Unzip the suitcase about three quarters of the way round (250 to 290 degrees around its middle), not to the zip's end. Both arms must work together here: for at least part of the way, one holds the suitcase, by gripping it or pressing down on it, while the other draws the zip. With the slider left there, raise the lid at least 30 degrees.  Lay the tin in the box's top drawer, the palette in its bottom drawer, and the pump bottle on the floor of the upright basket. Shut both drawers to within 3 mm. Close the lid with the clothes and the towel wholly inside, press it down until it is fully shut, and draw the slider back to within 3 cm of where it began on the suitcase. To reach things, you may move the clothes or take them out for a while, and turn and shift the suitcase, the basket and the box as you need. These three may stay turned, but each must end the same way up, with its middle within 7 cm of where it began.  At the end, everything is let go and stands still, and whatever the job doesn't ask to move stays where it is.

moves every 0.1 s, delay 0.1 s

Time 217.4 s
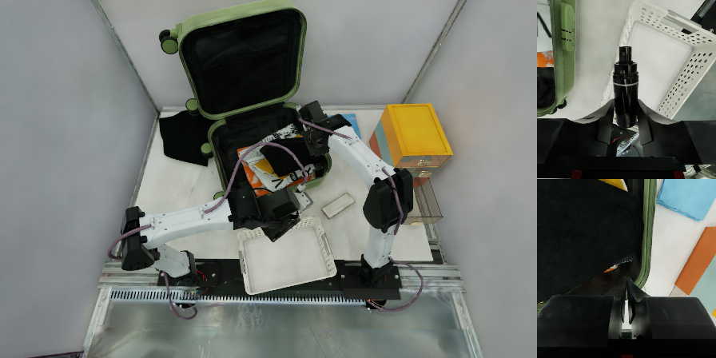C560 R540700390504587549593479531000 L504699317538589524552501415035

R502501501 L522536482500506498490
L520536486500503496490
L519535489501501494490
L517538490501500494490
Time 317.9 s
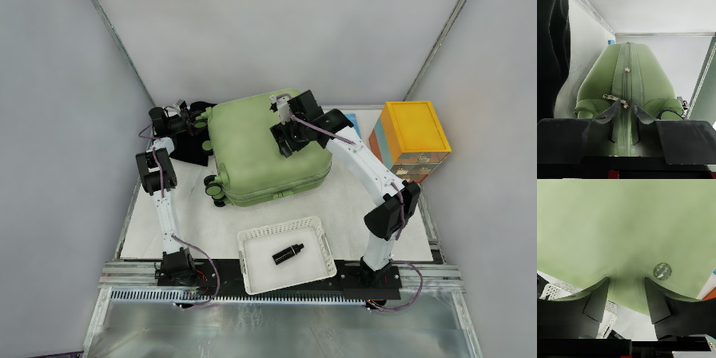C560 R512677381459577549575499566057 L435708438591501542502400499015

R512545482482500488500 L527507518487497497490
R512545482482500488500 L528507517487497497490
R512545482482500488500 L529508516487497497490
R512545482482500488500 L531507516487498497490
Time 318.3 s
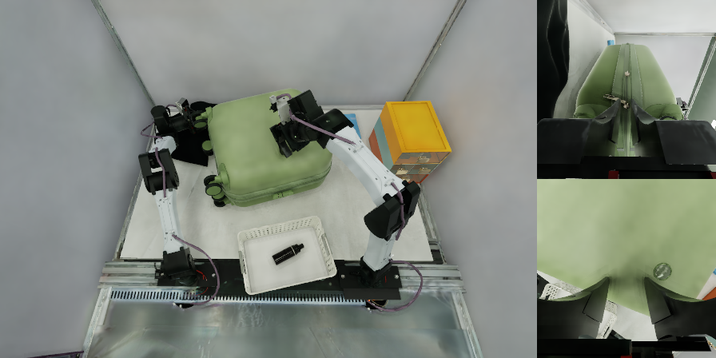C560 R512677381459577549575499566057 L437708440591501541501400500015

R512545482482500488500 L532508515488498497490
R512545482482500488500 L534508514488499497490
R512545482482500488500 L532507513488499498490
R512545482482500488500 L531507511489499498490
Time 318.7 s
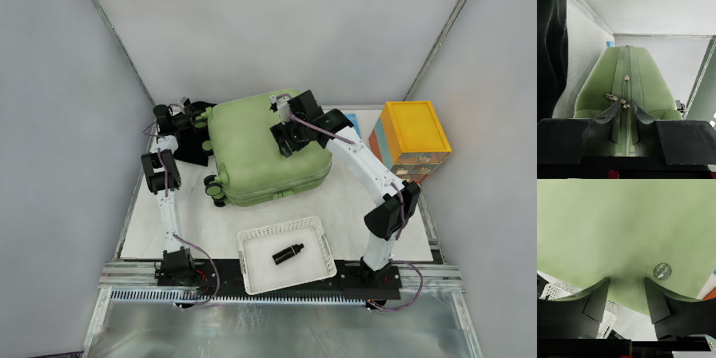C560 R512677381459577549575499566057 L438708442591501541500400501015

R512545482482500488500 L529508510489499498490
R512545482482500488500 L528508509489499498490
R512545482482500488500 L528508508489499498490
R512545482482500488500 L527508508489499498490
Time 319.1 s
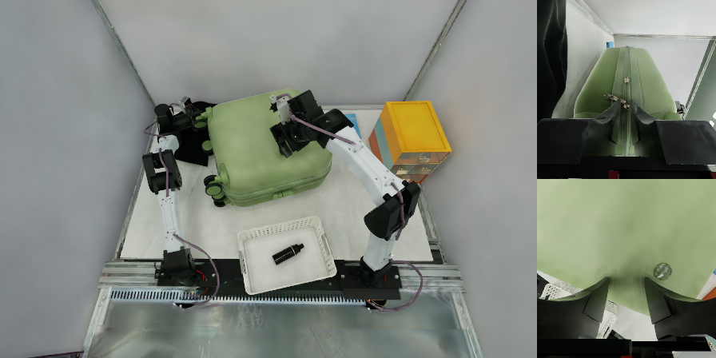C560 R512677381459577549575499566057 L439708443591500541500400501015

R512545482482500488500 L527508507489499498490
R512545482482500488500 L527508507489499499490
R512545482482500488500 L527508507489499499490
R512545482482500488500 L520507511490500499490
R512545482482500488500 L514506514490500499490
R512545482482500488500 L513506514490500499490
R512545482482500488500 L516506513490499499490
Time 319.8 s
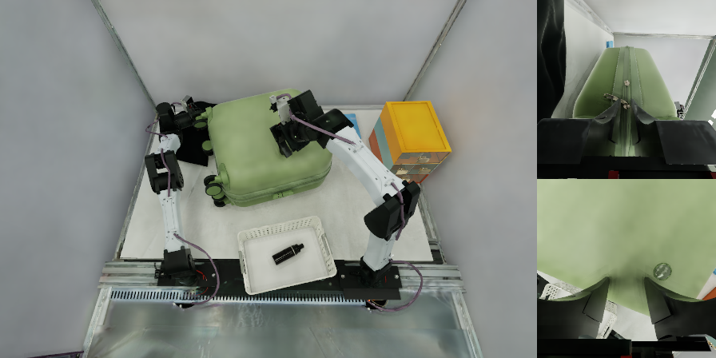C560 R512677381459577549575499566057 L441708444592501539500400502015

R512545482482500488500 L518506512490498499490
R512545482482500488500 L521506512490498499490
R512545482482500488500 L520506512490497499490
R512545482482500488500 L521506511490497499490
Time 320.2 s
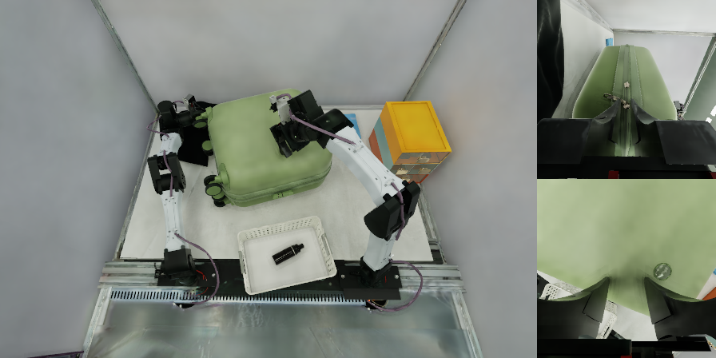C560 R512677381459577549575499566057 L442708445593501537500400503015

R512545482482500488500 L523506511490497499490
R512545482482500488500 L525506511490497499490
R512545482482500488500 L528506511490497499490
R512545482482500488500 L528506511490497499490
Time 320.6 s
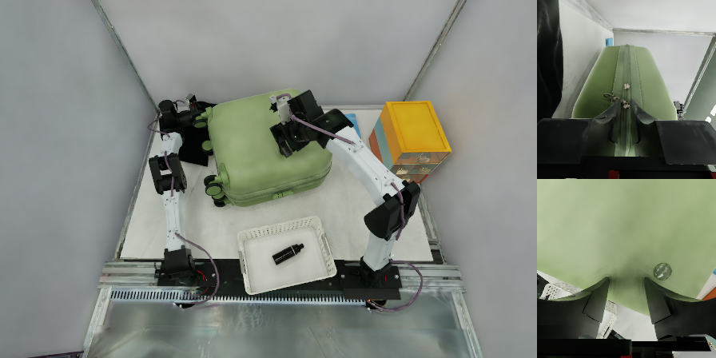C560 R512677381459577549575499566057 L442708445593501536500400503015

R512545482482500488500 L527506510491497499490
R512545482482500488500 L526506510491498499490
R512545482482500488500 L524506509491498499490
R512545482482500488500 L524506508491498499490
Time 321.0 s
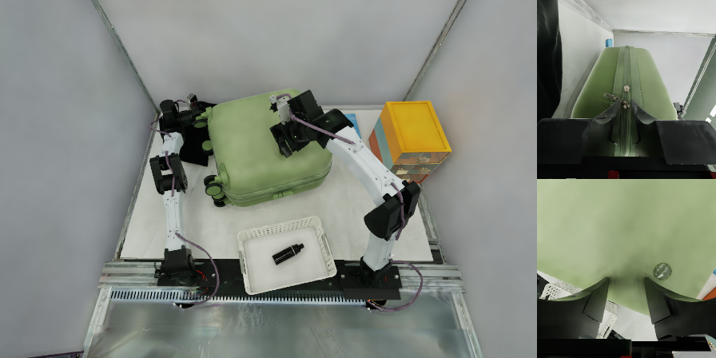C560 R512677381459577549575499566057 L444708446593501536500400503015

R512545482482500488500 L522506508491498499490
R512545482482500488500 L522506507491498499490
R512545482482500488500 L520506507491498499490
R512545482482500488500 L515506504492498499490
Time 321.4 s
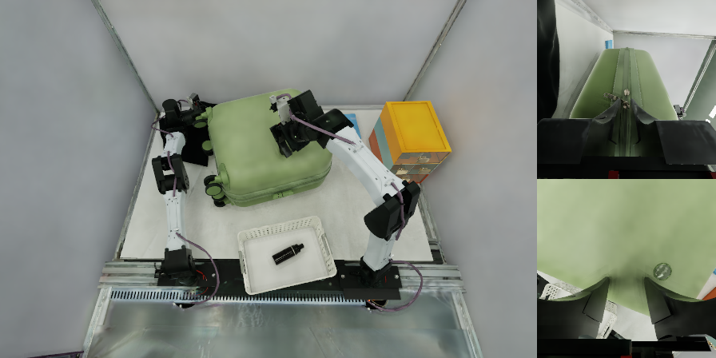C560 R512677381459577549575499566057 L446708448593501538499400504015

R512545482482500488500 L511506503492499500490
R512545482482500488500 L511506503492499500490
R509534486487500491500 L507505502494499500490
R506522491491500494500 L504503502497499500490
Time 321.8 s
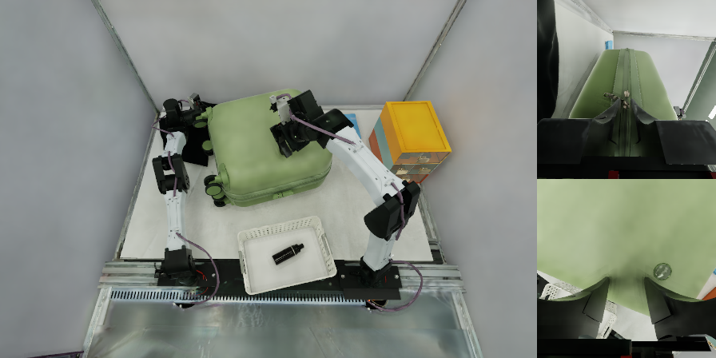C560 R512677381459577549575499566057 L447708448593501538499400505015

R503512495495500497500 L500502501499499500490
R501502498499500500500 L497500501500499501490
R504488494 L497501501501499501516
R508475490 L497501501500499501516
R510467487499501500500 L498501501500499501514
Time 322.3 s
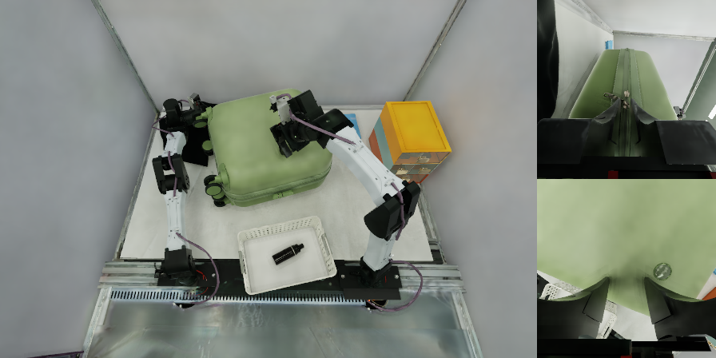C560 R512676380459578548576499565057 L448708447593501537499400505028

R515464481502502502510 L494501502
R521473473503504503510 L486501503500496501500
R524480469502504502508 L484501503500496500500
R527478464504505504510 L482501506500494500500
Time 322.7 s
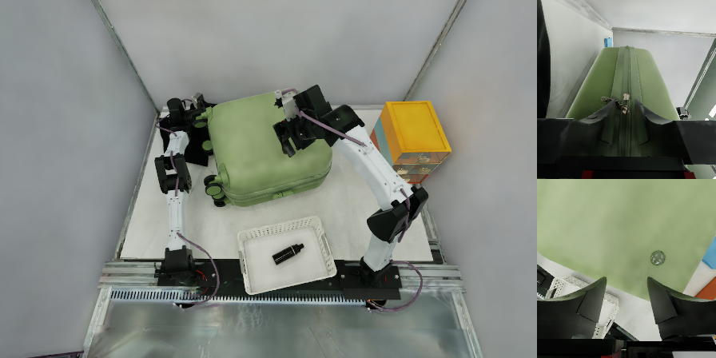C560 R516669376459576550577500564066 L450708447594501535500400504029

R526477465507505505509 L482501509500492500500
R527486464506505505506 L480501513499490500500
R519487475506504504500 L483501513499490500500
R516484478507504505508 L481501506498491500500
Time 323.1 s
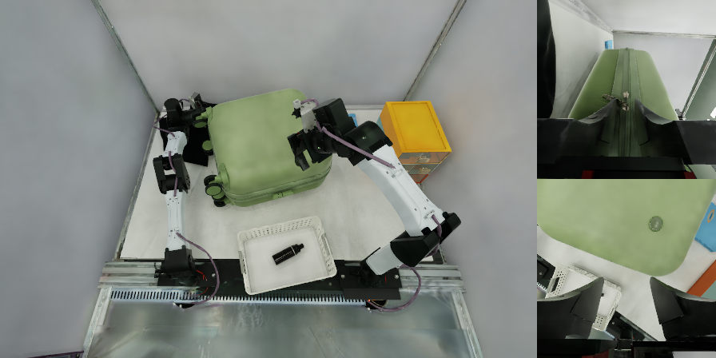C560 R526664363459574554580500560075 L447708448593501538500400503029

R515485477507504505508 L477502499498491501500
R519488471506504505506 L472501494498492501500
R515486475506503504500 L474493495502492502500
R506487486505501504500 L466493491503493503500
